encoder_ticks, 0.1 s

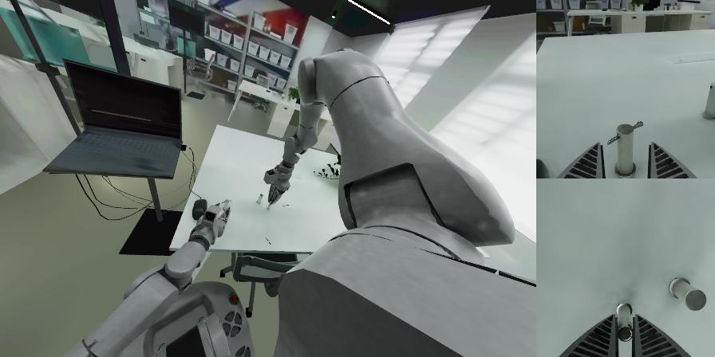R joints 67 -14 141 -90 81 38 26, 390 -490 76, -7 4 -100, 99 -10 -8, 13. L joints 48 18 60 -107 -18 22 20, 440 -240 72, 68 -64 -36, -69 -72 0, 40. Base. Head -38 45. Camera 51 -15 659, 53 -59 -61, -53 -79 31
2809,1894,3655,1029,2966,2476,2339,13,2589,2253,2734,833,1846,2300,2271,40,0,0,2048,1617,2563

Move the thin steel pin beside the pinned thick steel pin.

2839,1975,3703,950,2912,2446,2305,0,2589,2253,2734,833,1846,2300,2271,42,0,0,2049,1617,2561
